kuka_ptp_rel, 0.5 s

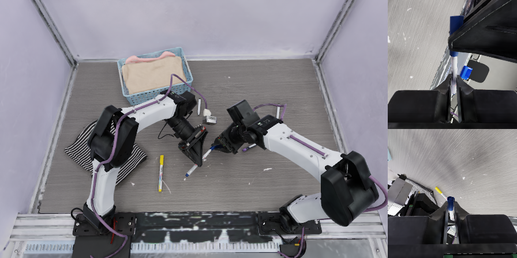R joints 33 80 53 -34 -7 79, 244 -74 119, 33 37 -87, -60 -62 -50, 12. L joints -37 121 89 -66 60 9, 184 -13 116, -57 -64 -51, -33 -39 86, 9. Camera -159 -9 949, 49 1 -87, 0 -100 -2

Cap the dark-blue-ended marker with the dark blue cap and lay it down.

R: PTP_REL {A1 2.30, A2 0.08, A3 -0.05, A4 0.07, A5 -0.13, A6 -0.46}
R: GRIP(0.0)
L: PTP_REL {A1 0.00, A2 0.00, A3 -0.15, A4 0.00, A5 -0.21, A6 0.00}
L: GRIP(0.0)
